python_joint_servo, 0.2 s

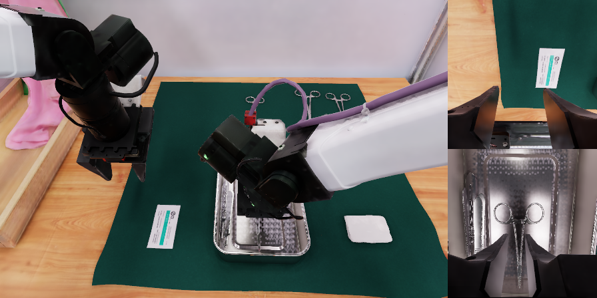R joints 56 97 51 -18 33 49, 247 -57 37, 64 0 -77, 0 -100 -1, 22. L joints -30 87 65 -53 -9 -28, 255 169 116, 30 0 -95, -1 -100 0, 55. Camera -69 -10 494, 71 2 -70, 2 -100 -1
right.servo_j([0.983, 1.697, 0.884, -0.315, 0.568, 0.852])
right.gripper.move(0.022)
left.servo_j([-0.529, 1.510, 1.130, -0.920, -0.159, -0.494])
left.gripper.move(0.055)

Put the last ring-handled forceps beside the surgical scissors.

right.servo_j([0.980, 1.747, 0.869, -0.274, 0.564, 0.848])
right.gripper.move(0.021)
left.gripper.move(0.056)
